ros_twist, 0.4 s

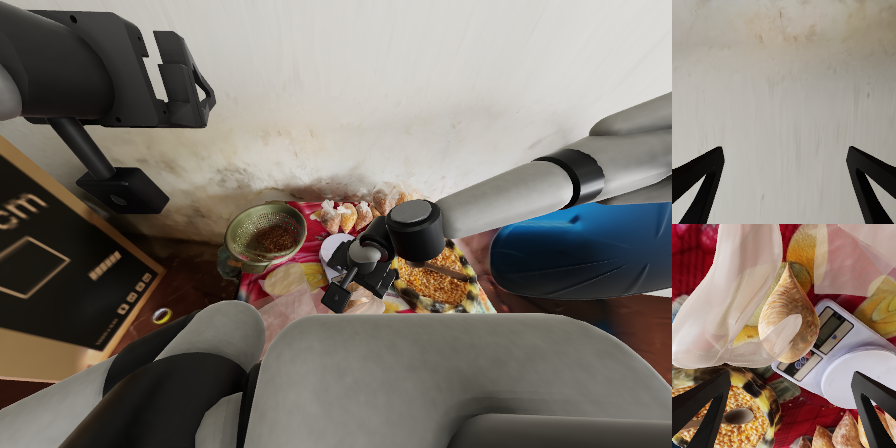R 277 1 163, 6 -4 -100, 57 82 0, 89. L 319 251 522, 95 1 -33, -1 100 1, 89. Base. Camera 62 60 575, 70 -1 -72, -1 -100 1

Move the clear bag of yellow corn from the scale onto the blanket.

right_twist: {linear: {x: 0.047, y: -0.040, z: -0.140}, angular: {x: 0.09, y: 0.19, z: 0.05}}
right_gripper: {position: 0.090}
left_twist: {linear: {x: 0.000, y: 0.000, z: 0.000}, angular: {x: 0.00, y: 0.00, z: 0.00}}
left_gripper: {position: 0.089}
cmd_vel: {linear: {x: 0.000, y: 0.000}, angular: {z: 0.000}}
